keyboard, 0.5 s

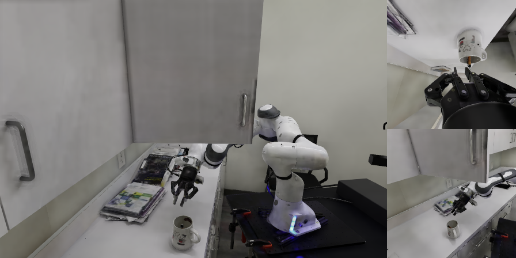R -68 585 830, -32 61 -73, 93 7 -35, 31. Camera 745, 0 28 96, 100 0 0

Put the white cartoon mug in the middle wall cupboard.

> a9 f21 s28 x1
